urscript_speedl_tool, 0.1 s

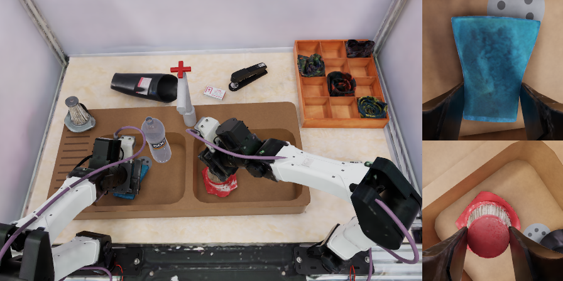R -25 855 411, -57 72 40, 57 0 82, 48. L -295 937 388, 8 87 48, 99 0 -15, 61. Camera 964, -4 87 49, 100 5 0

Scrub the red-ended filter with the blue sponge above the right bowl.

speedl(in_tool([0.128, 0.023, -0.092, -0.25, 0.35, -0.53]), a=5) # right
rq_move(239) # right
speedl(in_tool([0.019, 0.022, -0.101, -0.17, -0.09, -0.08]), a=5) # left
rq_move(196) # left
